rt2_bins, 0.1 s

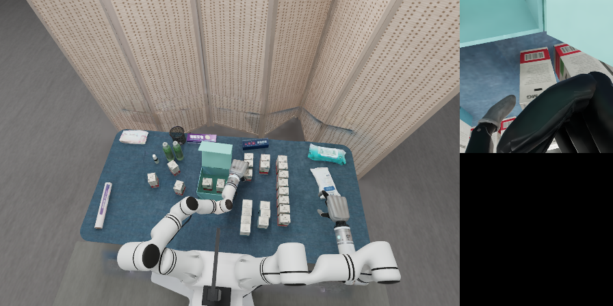R 301 -421 262, 36 58 -73, 89 0 45, 56, tips -23 90 129, -32 141 135, -30 88 80, -45 93 66, -61 88 57. L 509 -93 81, 11 -46 -88, 97 -14 19, 49, tips -5 85 132, 11 131 144, 18 90 83, 33 90 74, 51 91 69. Camera -86 -44 1317, 50 4 -86, 7 -100 0

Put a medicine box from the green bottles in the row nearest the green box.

0 128 128 128 128 128 128 115 128 128 128 128 128 128 128 128 128 128 128 128 128 128 128 128 127 130 128 128 128 116 128 128 128 128 128 128 128 128 128 128 128 128 128 128 128
